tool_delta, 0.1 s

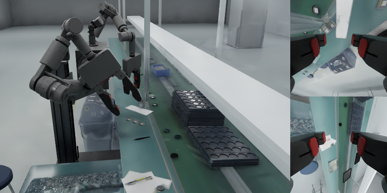R -87 508 1274, 54 83 11, 82 -55 12, 106. L -106 715 2129, -3 99 17, -64 11 -76, 106. Camera 879, 0 34 94, 100 0 0

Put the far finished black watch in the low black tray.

R500500500 L451487474495505496499
